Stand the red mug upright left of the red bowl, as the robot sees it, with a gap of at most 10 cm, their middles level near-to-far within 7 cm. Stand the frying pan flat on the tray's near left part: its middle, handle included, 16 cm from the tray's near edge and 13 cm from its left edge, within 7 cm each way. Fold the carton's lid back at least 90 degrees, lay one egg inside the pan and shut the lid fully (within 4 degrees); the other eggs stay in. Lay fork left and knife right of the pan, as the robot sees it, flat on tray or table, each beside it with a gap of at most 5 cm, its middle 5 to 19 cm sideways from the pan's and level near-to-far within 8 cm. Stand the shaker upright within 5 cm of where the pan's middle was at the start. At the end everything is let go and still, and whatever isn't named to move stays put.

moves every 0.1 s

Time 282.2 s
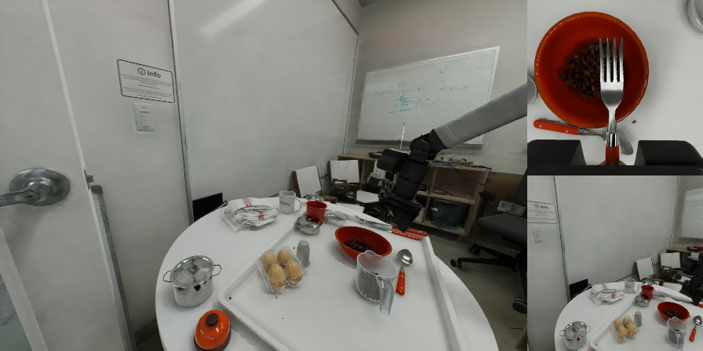C515 R605572371477597507550506586012

R479474482501505503490
R479477481502505503490
R475478477502504503490
R470478473502503503490
R474479480503503503490
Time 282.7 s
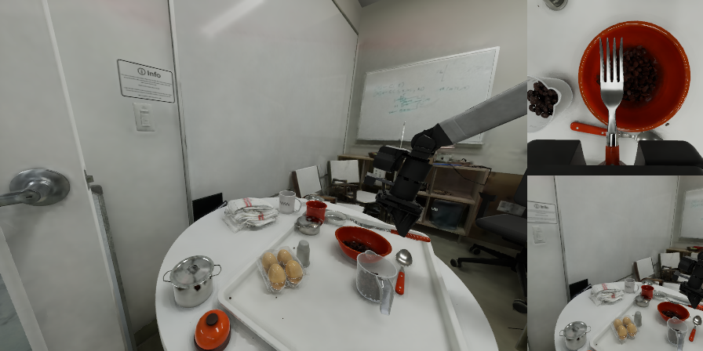C515 R595569359476597504552510585012

R475480481503503503490
R474482480503504503490
R471483477503504503490
R474483482503503504490
R473483482503504504490
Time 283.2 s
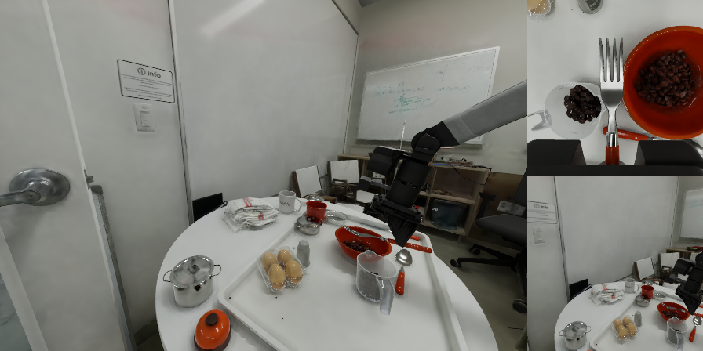C515 R586568347476597501552512584012

R471483481503504505490
R468483479503504505490
R472483482503503505490
R471484482503504505490
R468486482503504505490
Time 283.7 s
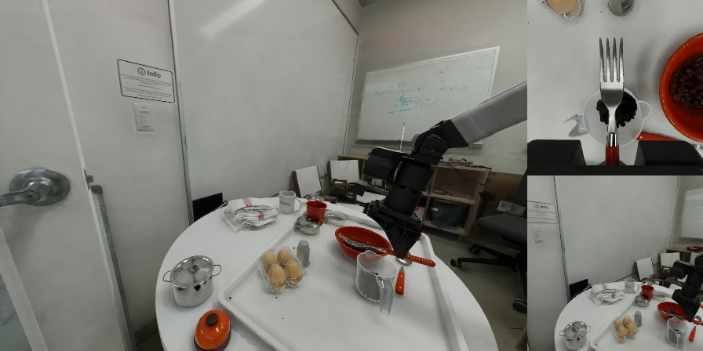C515 R577568336475597500554514583012

R464487480503504505490
R467487485503503505490
R465492486503504505490
R465500484502504505490
R464505481502504504490
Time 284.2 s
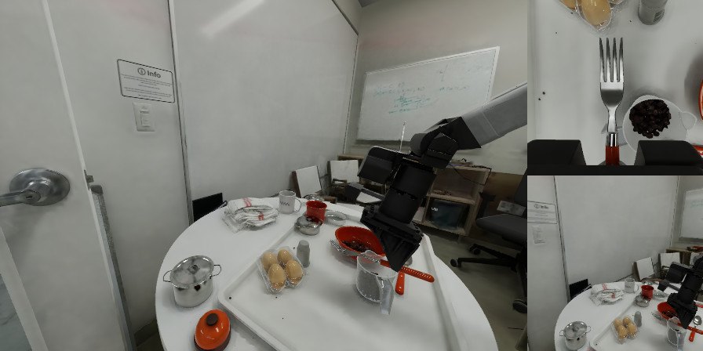C515 R567568326472596500555515582012

R470503483501503503490
R469505484501503503490
R466507485501504505490
R463511483502504505490
R471508485501503503490
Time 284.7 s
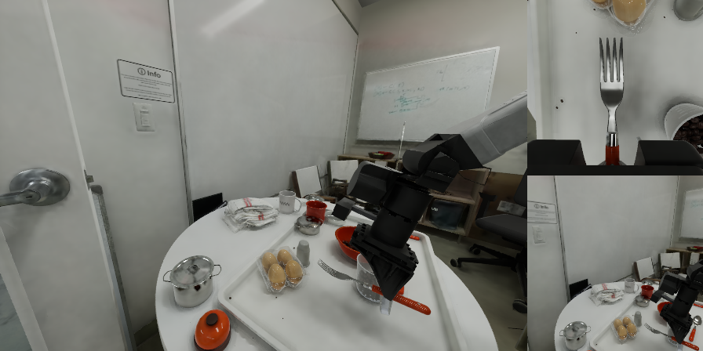C515 R558575316472596499555517581012

R470509484501503503490
R467511484501503505490
R463514483501504505490
R470510485501503504490
R470511484501503504490
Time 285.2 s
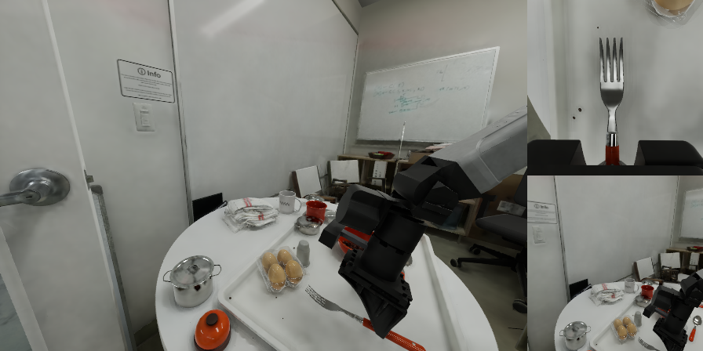C515 R550583306471596497556519580012

R468510485501503504490
R468509487501503505490
R472510488501502504490
R476509492502502504490
R479504497502502504490
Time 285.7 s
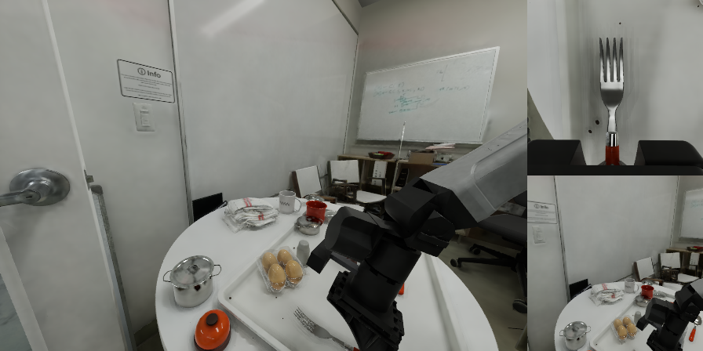C515 R543590300471595497557520579012

R483504500502502504490
R484503503502502504490
R485502504502501504490
R487502504502501503490
R487502504502501503490
